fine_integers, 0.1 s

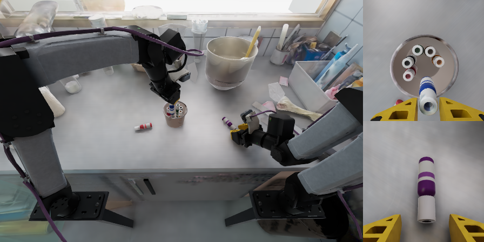R 281 -245 17, 72 46 -52, 55 -84 0, 41. L 324 30 157, 24 -23 -95, -69 -72 0, 15. Camera -87 -1 546, 62 -1 -79, -1 -100 1
28145,-24545,1655,-24185,-7232,-13563,4055,32353,2976,15692,27693,-11073,4626,1529

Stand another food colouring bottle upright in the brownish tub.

28323,-24583,1359,-24342,-7080,-13528,4110,32586,2887,16386,27507,-10847,5135,0
